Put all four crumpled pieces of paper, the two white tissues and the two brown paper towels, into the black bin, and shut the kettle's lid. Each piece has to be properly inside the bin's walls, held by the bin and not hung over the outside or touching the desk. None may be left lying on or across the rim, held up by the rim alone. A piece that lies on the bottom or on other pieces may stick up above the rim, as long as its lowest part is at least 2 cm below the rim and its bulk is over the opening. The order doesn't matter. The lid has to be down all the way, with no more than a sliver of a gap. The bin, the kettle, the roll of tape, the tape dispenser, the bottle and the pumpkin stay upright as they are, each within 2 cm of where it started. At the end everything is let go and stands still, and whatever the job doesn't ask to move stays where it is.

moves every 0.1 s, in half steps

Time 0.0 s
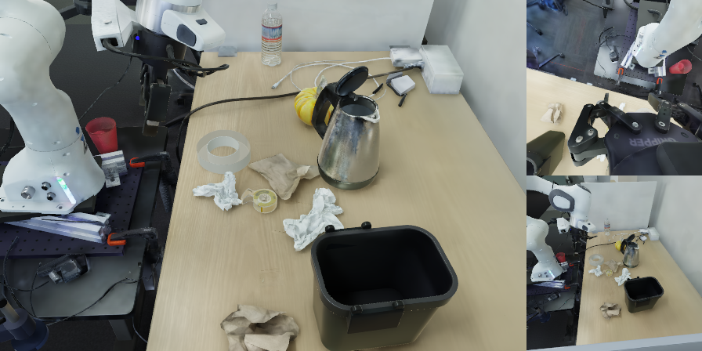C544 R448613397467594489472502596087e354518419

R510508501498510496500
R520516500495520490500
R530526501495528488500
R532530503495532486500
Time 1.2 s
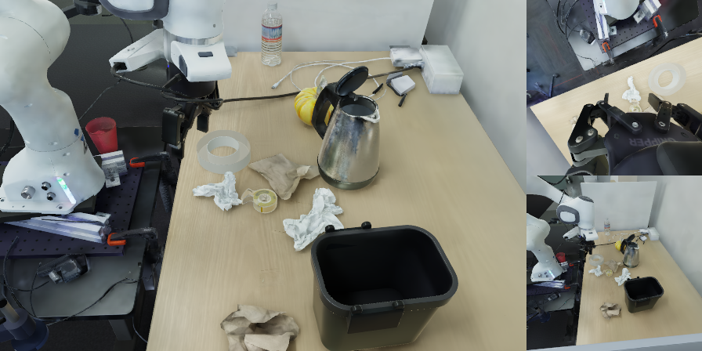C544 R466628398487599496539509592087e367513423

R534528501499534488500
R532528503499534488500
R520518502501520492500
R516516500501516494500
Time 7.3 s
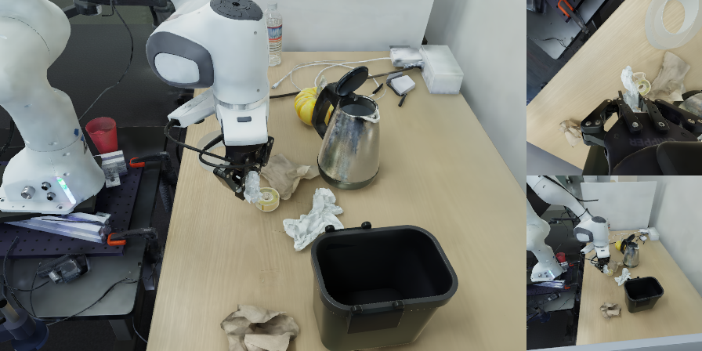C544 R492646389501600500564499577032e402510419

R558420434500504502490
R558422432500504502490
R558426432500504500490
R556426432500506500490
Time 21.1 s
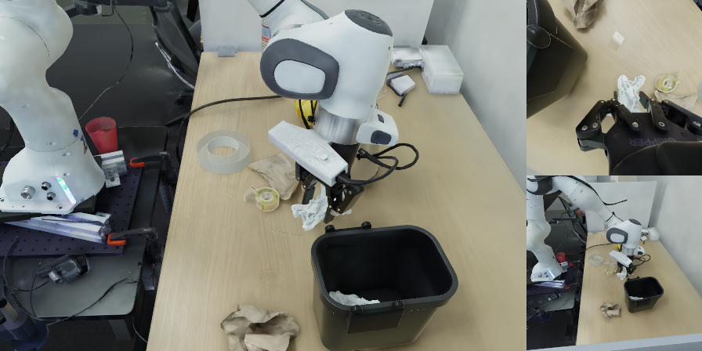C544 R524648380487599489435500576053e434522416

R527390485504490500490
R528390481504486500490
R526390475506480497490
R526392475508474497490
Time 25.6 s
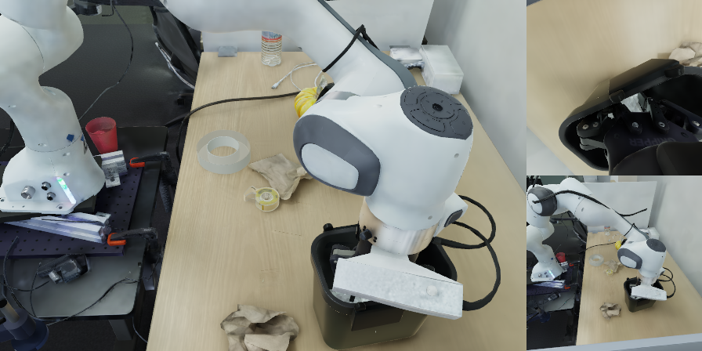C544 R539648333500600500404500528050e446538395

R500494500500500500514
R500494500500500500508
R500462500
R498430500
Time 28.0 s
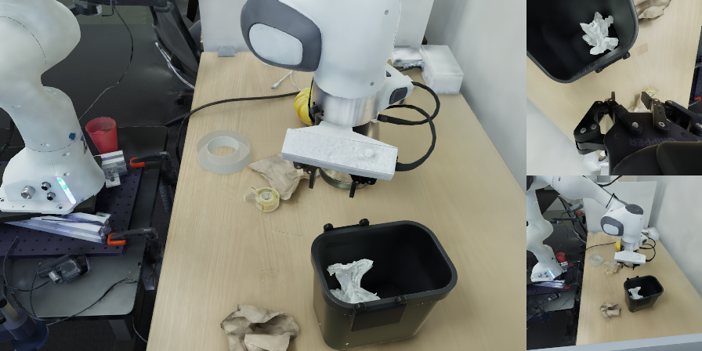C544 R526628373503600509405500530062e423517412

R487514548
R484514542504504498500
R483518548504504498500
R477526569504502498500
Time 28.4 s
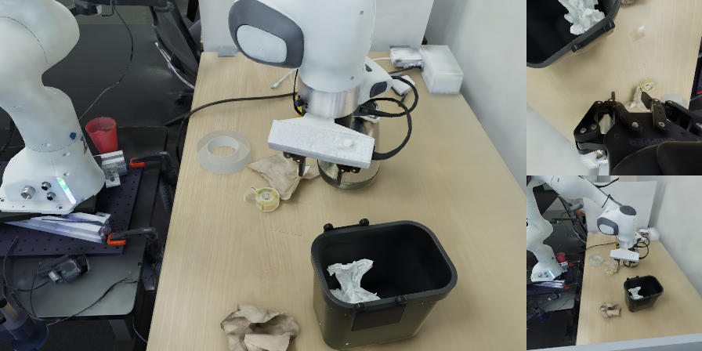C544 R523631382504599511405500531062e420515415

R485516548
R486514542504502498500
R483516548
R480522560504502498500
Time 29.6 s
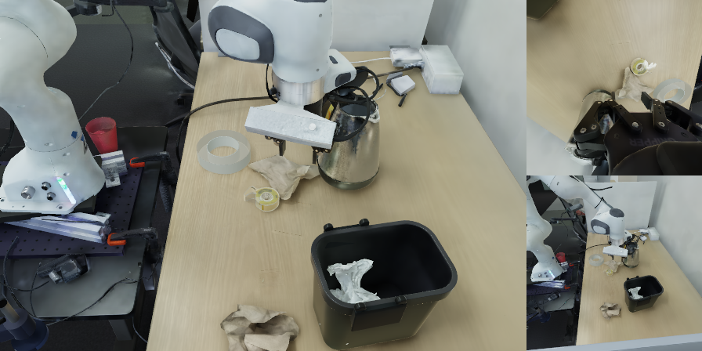C544 R516639405505599516406500533062e414513420

R495504513
R495504515
R497502510
R500500504
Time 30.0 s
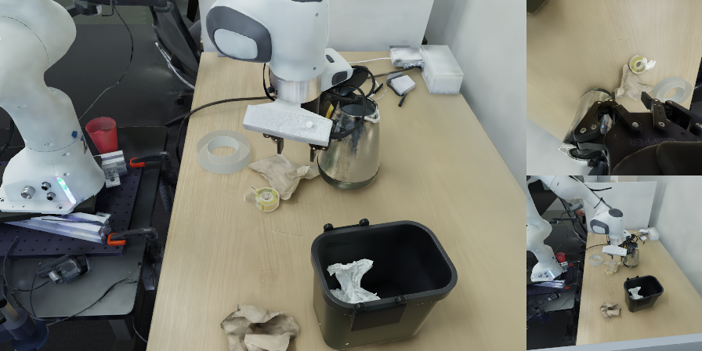C544 R515640408505599516406500533062e413512420

hold
hold
hold
R502530504502502498486
R503560508502502498485
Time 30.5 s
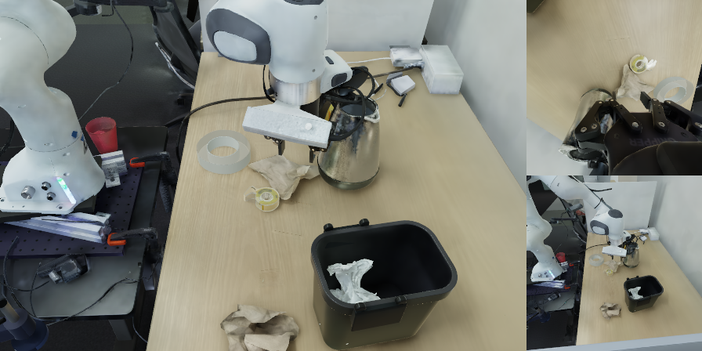C544 R515643408506598516406500534054e414513420

R503556508500500500489
R505542508
R507528507
R503542508
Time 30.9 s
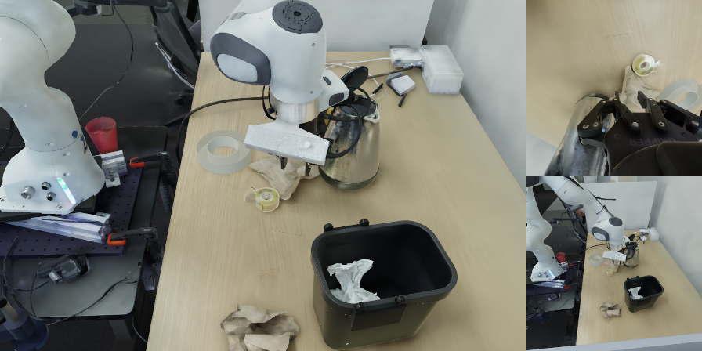C544 R516652409506599516406500534047e421515419

R505538506
R503524506
R502516504
R502520504
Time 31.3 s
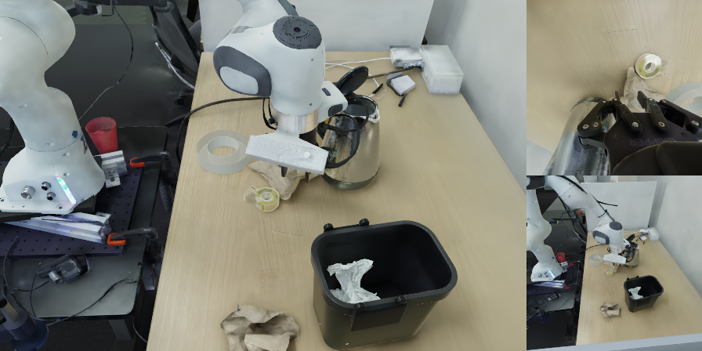C544 R516657410506599516406500534047e425517419

R502520504
R502516504
R502514504
R502516502
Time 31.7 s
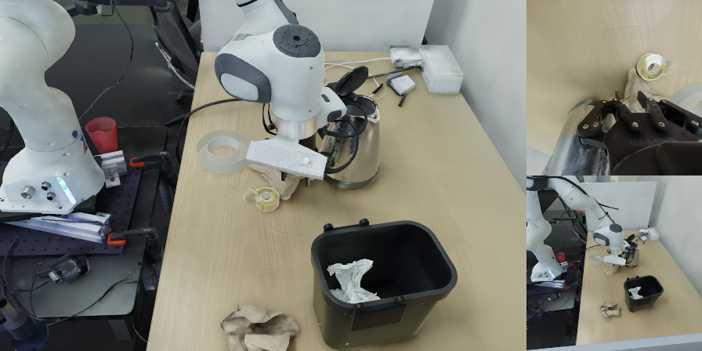C544 R516661411506599516406500534047e427518418

R502514502
R502506502
R502502502
hold
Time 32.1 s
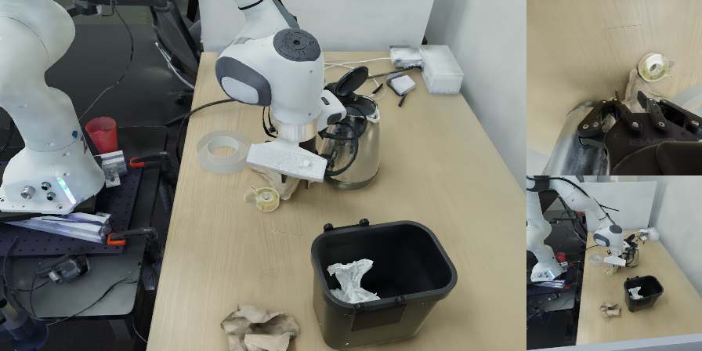C544 R516662411506599516406500534047e428518418

hold
hold
R502500502500500500460
R502500502500500500460
R502500500500502500460
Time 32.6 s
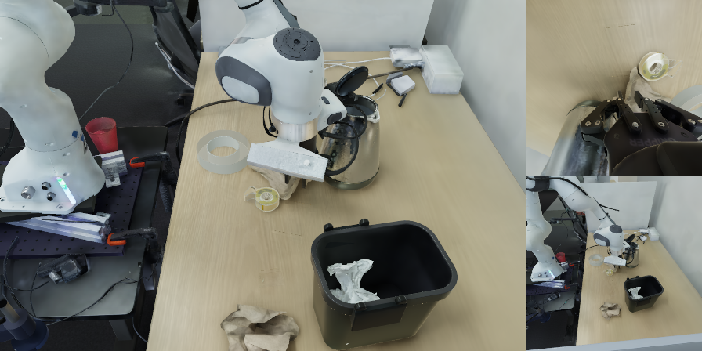C544 R517662411506599516406500534029e428518418

R500500500500502500466
R500500500500500500475
R500500500500500500485
R500500500500500500488
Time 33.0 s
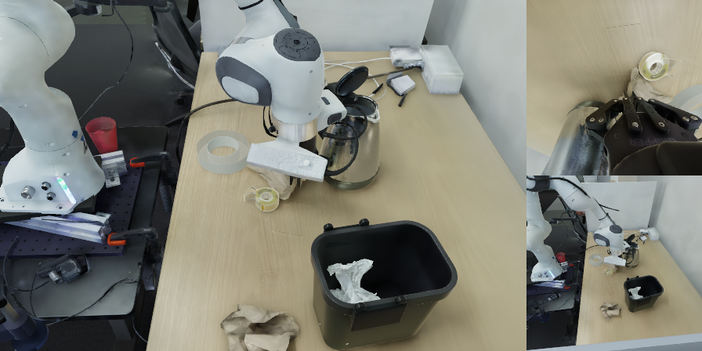C544 R517662411506599516406500534012e428518418

R500500500500500500488
R500500500500500500488
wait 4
R504474480
R508448461
R512420439500506502490
R513416432500512504490
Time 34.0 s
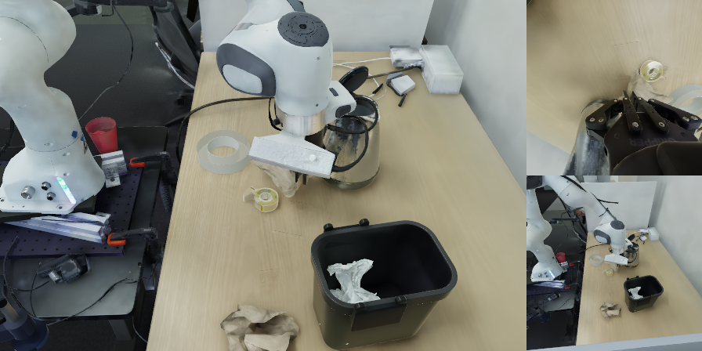C544 R519651402507598516407501538012e423516417

R519422428497518506490
R521428426497522508490
R523428423497524508490
R520426422497526506490
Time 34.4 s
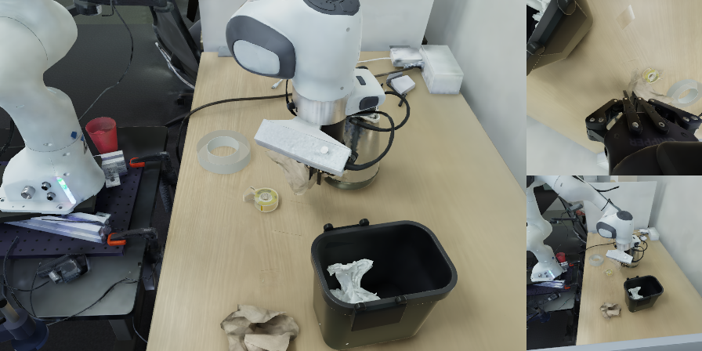C544 R524635386505599513415498553012e421515415

R520426422495526507490
R521428426495524507490
R522430421497526506490
R524434417497526506490
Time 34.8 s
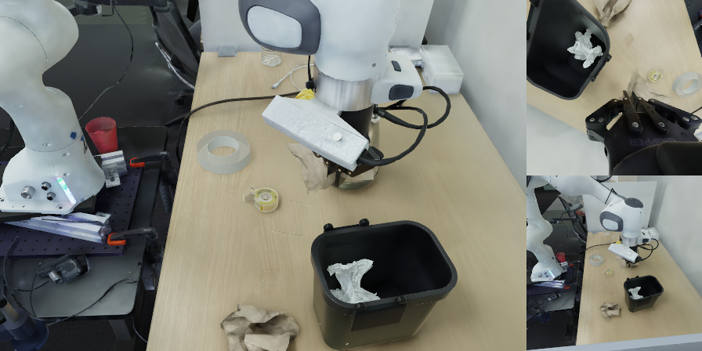C544 R529620370504600509427497568012e422516413

R521448426497524506490
R518460438497520506490
R516466442496520504490
R508478463496512502490
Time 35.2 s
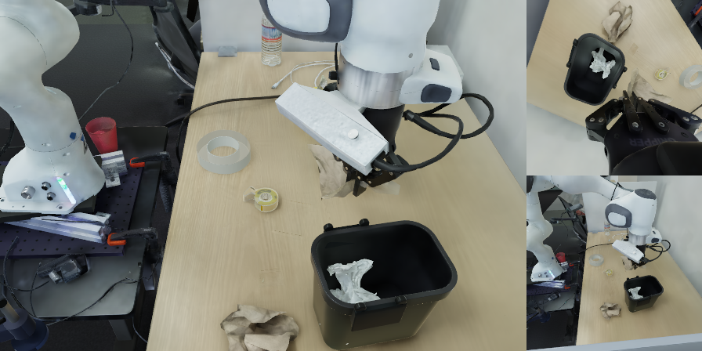C544 R532612357503600506438497579012e427519409

R508482459496512502490
R511484449496518504490
R517474426496522504490
R510484457498512504490
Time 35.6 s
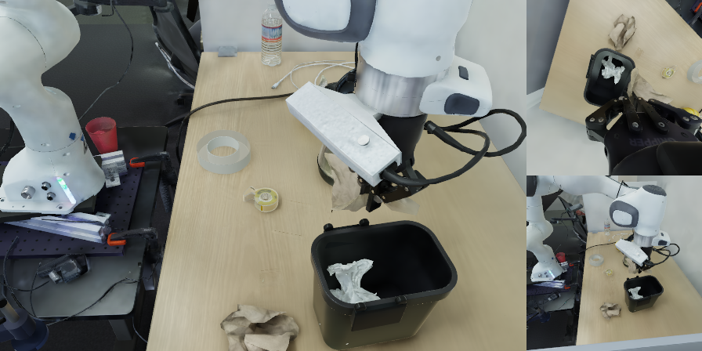C544 R535608346501600503448498585012e432522406

R510492461498512502490
R511496449496520502490
R511496445496516502490
R508512461498510502490
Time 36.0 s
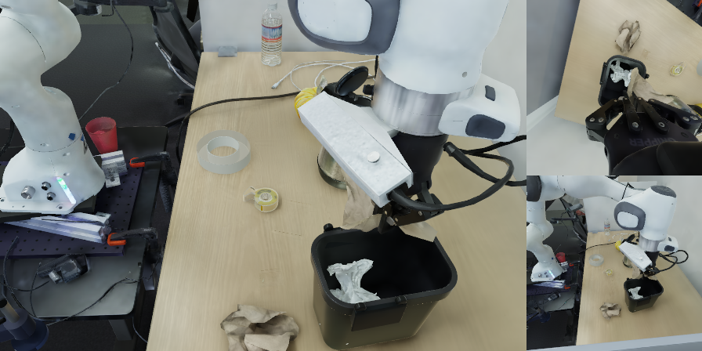C544 R537608337501600501457499590012e436526403

R509522471498512502490
R507542469498510500490
R504556480
R502562496
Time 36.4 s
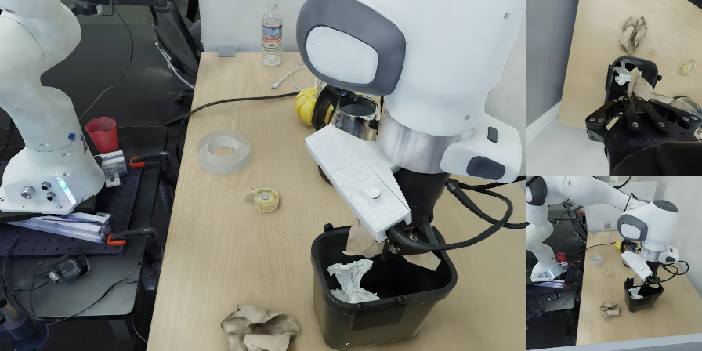C544 R538617333500600500462500593012e440530400

R498560500
R500536500
R500532500
R500530500
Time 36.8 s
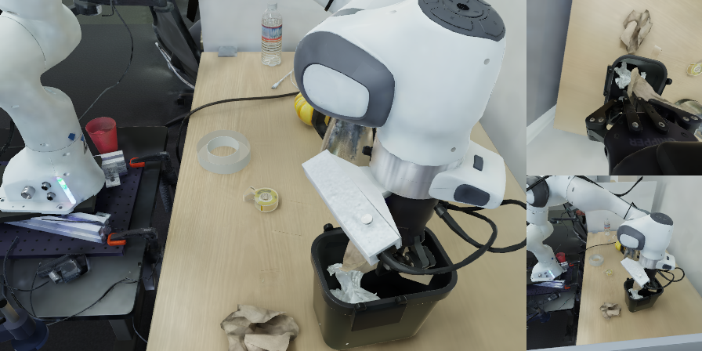C544 R538626333500600500462500593012e442531400

R498540500
R500526498
R500514500
R498512500
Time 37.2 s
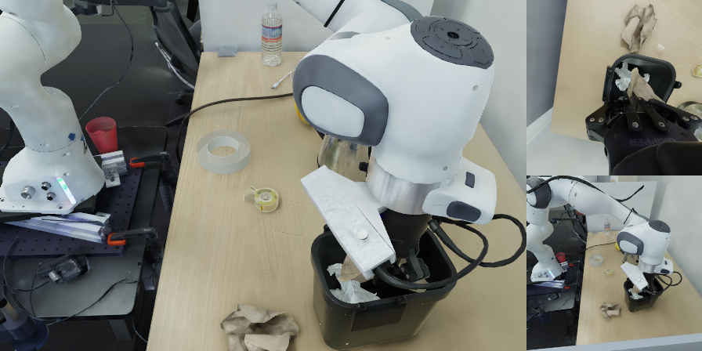C544 R538631333500600500462500593011e443532399

R498520500
R500520500
R500514500
R500512500
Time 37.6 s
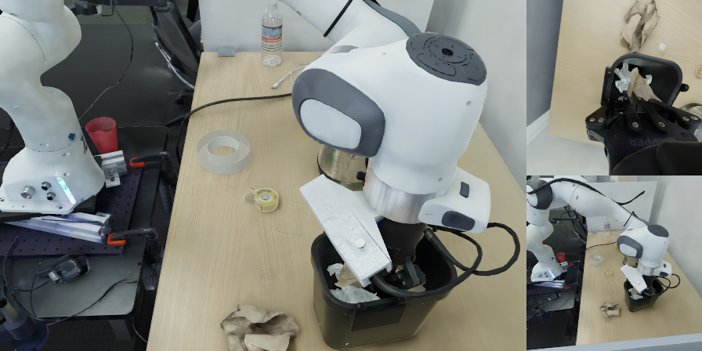C544 R538635333500600500462500593012e444533399

R500514498
R500512498
R498506500
hold
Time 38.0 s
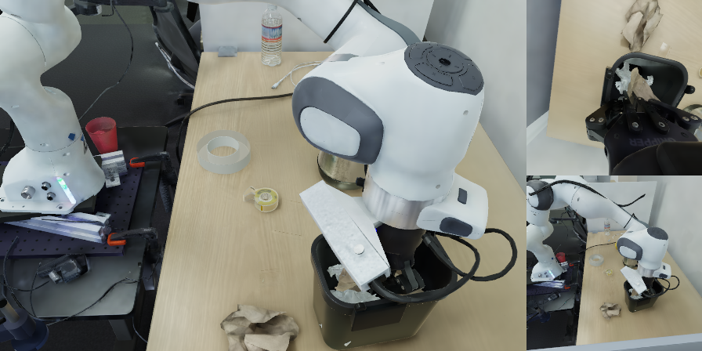C544 R538637333500600500462500593011e444534399

hold
hold
hold
R500498500500502500515
R500498500500502500515
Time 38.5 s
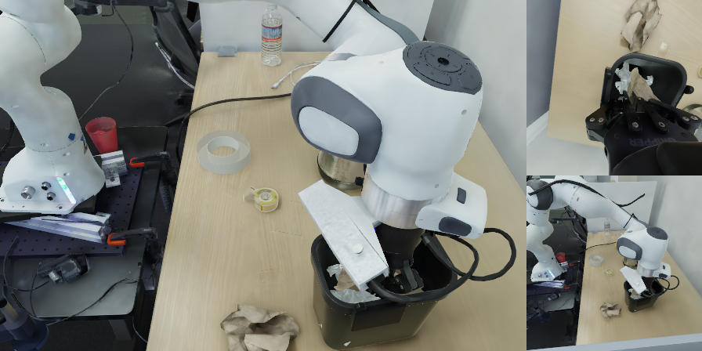C544 R538636333500600500462500593016e444533399

R500496500500500500515
R500496498500500500507
R500466498
R500438500
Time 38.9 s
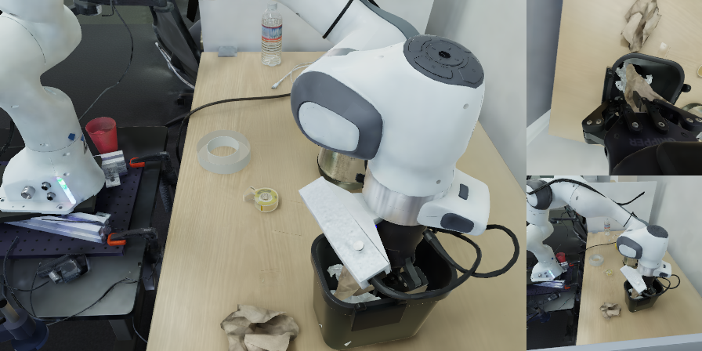C544 R539633333501600500462501593026e443533399

R496418500
R490426499
R477450494500506502500
R467460493500510502500
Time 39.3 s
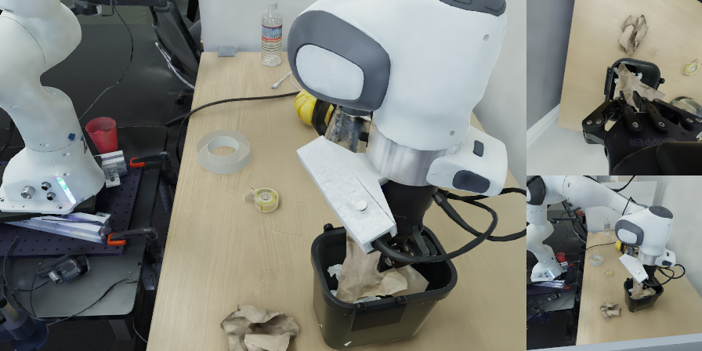C544 R536619332501600500465500594026e438528401

R451482493500514502500
R443498494500518502500
R435518494498522500500
R433522493498522500500
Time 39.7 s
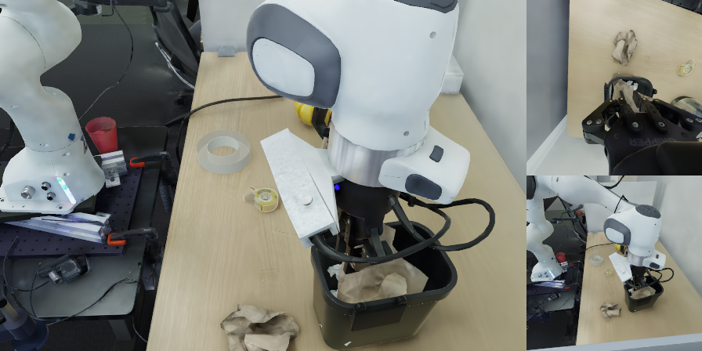C544 R524619331500600500478500597026e432523402

R443520498498516500500
R449524495500518500500
R449532493500522500500
R437540492500524500500
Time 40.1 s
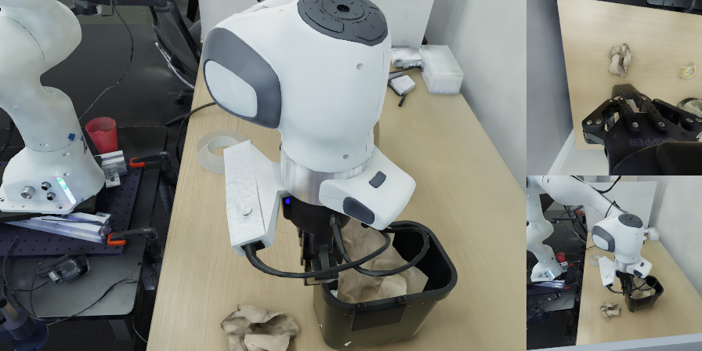C544 R514624330499600501490499599026e427520404

R463522496498514498500
R470526499498514500500
R470538497500518500500
R459550492500518500500
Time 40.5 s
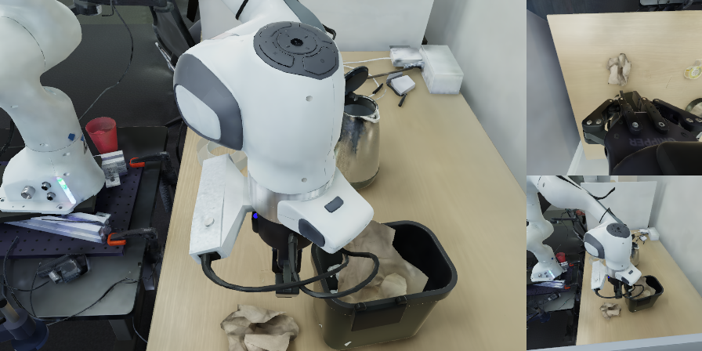C544 R505632329500600500504500600026e424519404

R471538493498516500500
R481524496500512500500
R488522497500510500500
R489522495500508500500
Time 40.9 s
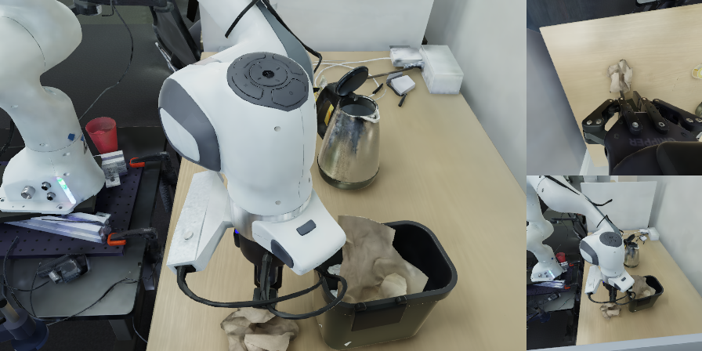C544 R501638328500600501512499599026e424519404

R494520497498506500500
R496514496498506500500
R494512499
R494512497500504500500
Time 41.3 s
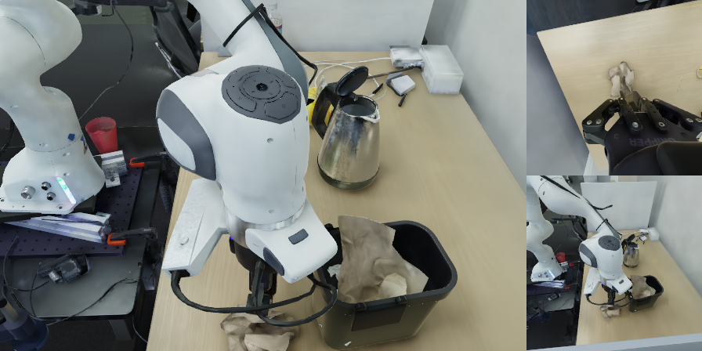C544 R499641328500600500515500599026e425519403

R494514497500506500500
R496512496
R500506498
hold
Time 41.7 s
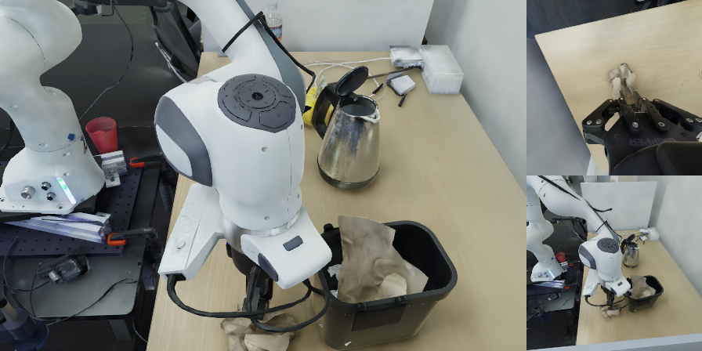C544 R499642328500600500517500598026e425520403

hold
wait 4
R500530500500504500540
R500560502500506500540
R502554500500502500540
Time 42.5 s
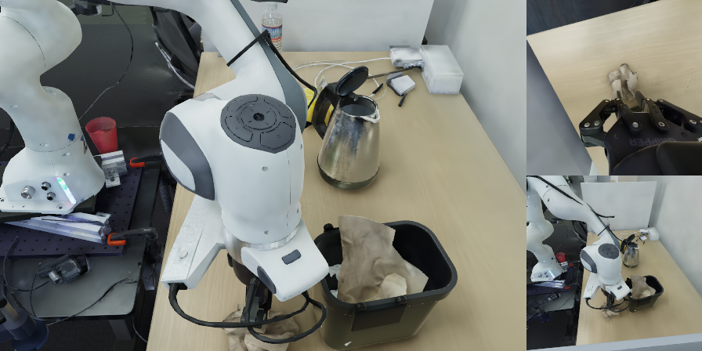C544 R498648328500600500520500598039e428521402

R504542500500500500540
R502530500500502498539
R498542500500502500530
R500536500500500498520
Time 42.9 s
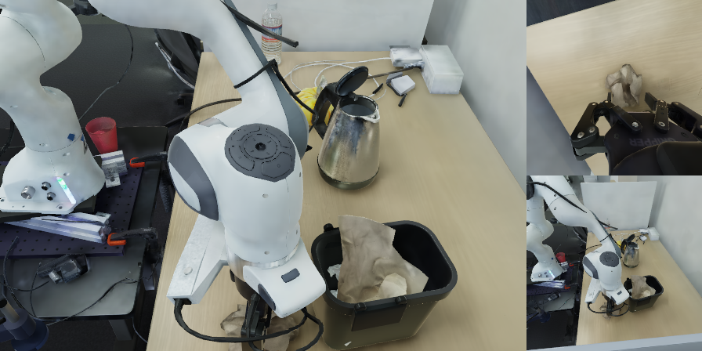C544 R499658328499600500521500598080e433524400

R502522500500500498511
R500514498
R498522500
R502520502
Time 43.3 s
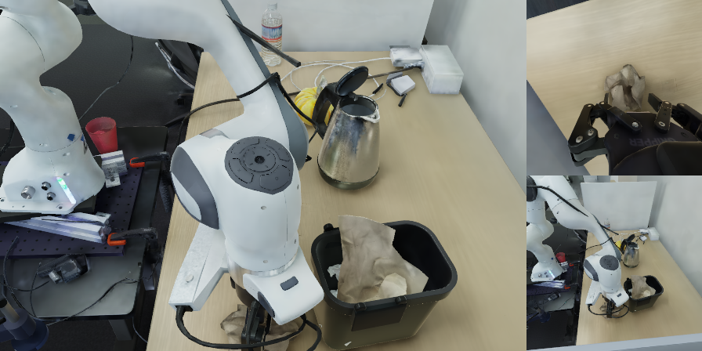C544 R499661328500600500521500598087e434526399

R502514500
R500512500
R500516498
R500514500
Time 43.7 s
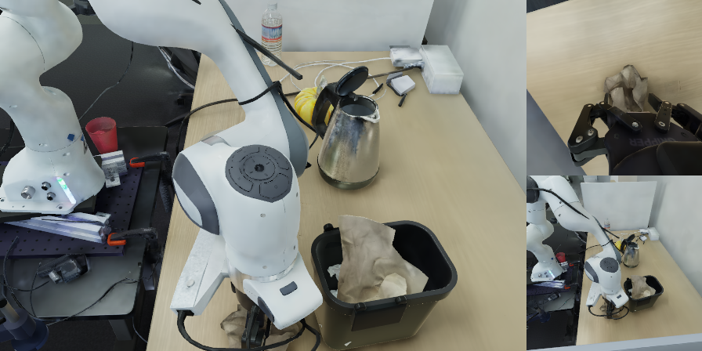C544 R499664328500600500521500598087e436527398

R502508500
hold
hold
hold
hold
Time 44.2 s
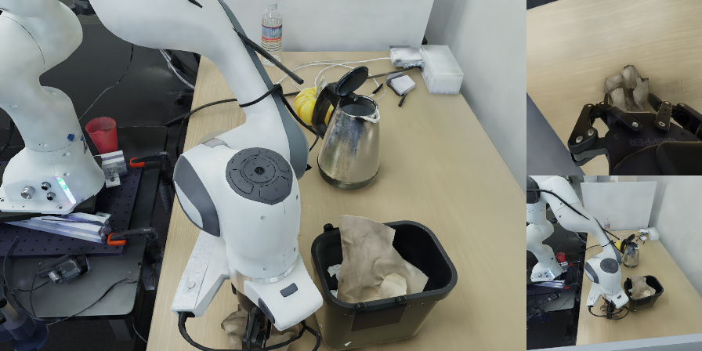C544 R499665328500600500521500598087e436528398

R500500500500498500460
R500500500500500500460
R500500500500500500460
R498500502500500500460
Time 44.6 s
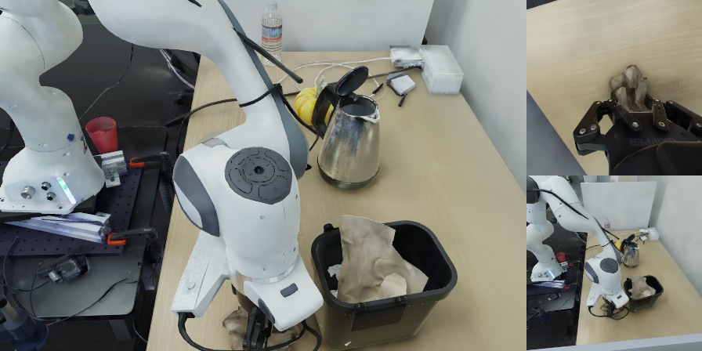C544 R499664327501600500521500598059e436527398

R498502502500500502460
R496506504502500502460
R497510506502500502460
R497512506502500502464
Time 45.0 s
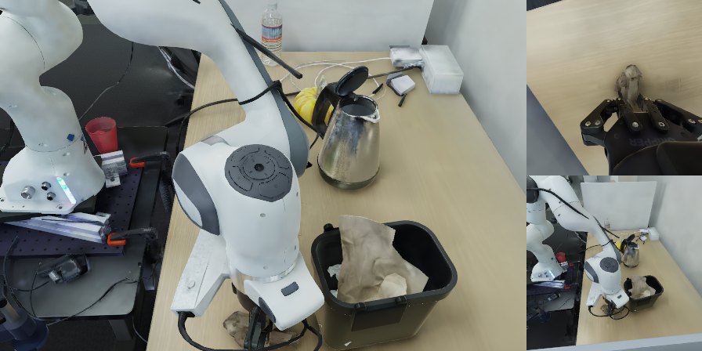C544 R499663327501600500521500598034e435527398

R497512506500500502466
R497512506500500502466
R497512506500500502466
R497512506
R497512506
R497512506
R497512506
R493476509
R489440513
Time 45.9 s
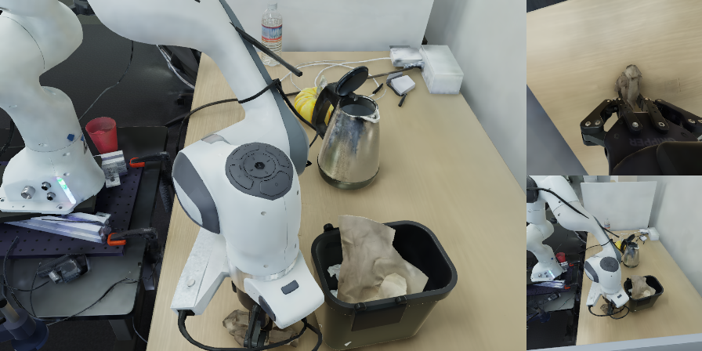C544 R499661328500600500521500598034e433526399

R487396513500496500490
R485376508500492500490
R482382502500490502490
R484388498500488502490
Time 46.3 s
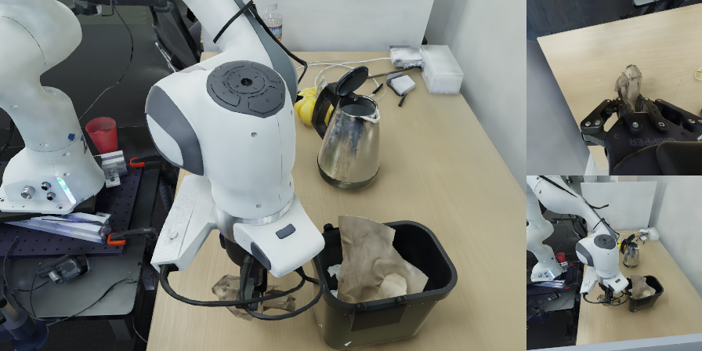C544 R497637329501600500515500599034e421517405

R504390500500484502490
R518392502500482502490
R549408507500482502490
R567422509500482502490
